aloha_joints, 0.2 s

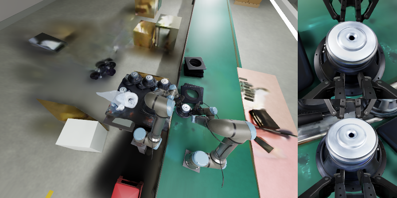R joints -75 -110 -129 -11 121 -55, 497 -143 58, 16 58 -80, 96 -27 0, 31. L joints -93 -116 -107 -54 59 103, 530 -22 64, -14 -52 -84, -97 26 0, 32. Camera -263 91 1304, 51 19 -84, 37 -93 1
[-1.628, -2.019, -1.860, -0.943, 1.036, 1.798, 0.36, -1.311, -1.925, -2.258, -0.200, 2.113, -0.958, 0.36]

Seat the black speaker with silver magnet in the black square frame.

[-1.615, -1.982, -1.857, -0.985, 1.037, 1.814, 0.36, -1.294, -1.883, -2.253, -0.231, 2.109, -0.940, 0.36]
